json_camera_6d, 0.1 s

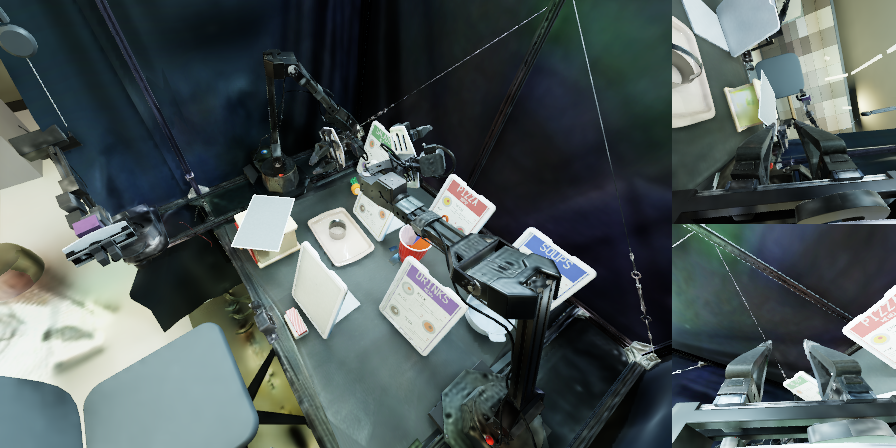R 231 -206 701, 75 -53 39, 34 82 46, 46. L -69 -180 907, -55 70 -46, -27 -67 -69, 28. Camera 772, 0 -64 -77
{"right": {"position": [0.231, -0.206, 0.701], "rotation": [0.563, 0.210, -0.799, 0.345, 0.819, 0.459], "gripper": 0.046}, "left": {"position": [-0.069, -0.180, 0.907], "rotation": [0.791, 0.257, -0.555, -0.271, -0.666, -0.695], "gripper": 0.028}}

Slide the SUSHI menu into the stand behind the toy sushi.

{"right": {"position": [0.231, -0.206, 0.701], "rotation": [0.563, 0.211, -0.799, 0.345, 0.819, 0.459], "gripper": 0.046}, "left": {"position": [-0.092, -0.163, 0.906], "rotation": [0.780, 0.364, -0.510, -0.157, -0.674, -0.722], "gripper": 0.028}}
